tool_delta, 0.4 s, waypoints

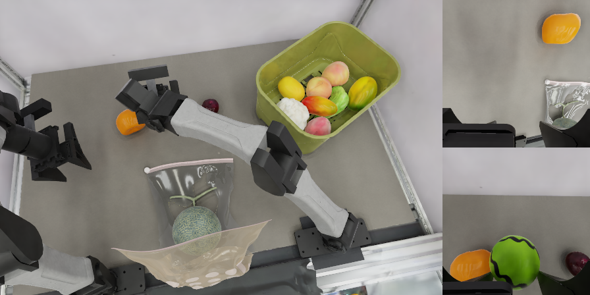R -172 727 414, -19 66 72, 97 3 22, 71. L -361 685 213, 30 95 9, 90 -31 32, 74. Camera 826, 1 92 38, 100 -1 0

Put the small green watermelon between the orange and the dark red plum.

R480513523494497497460 L500500500500500500500
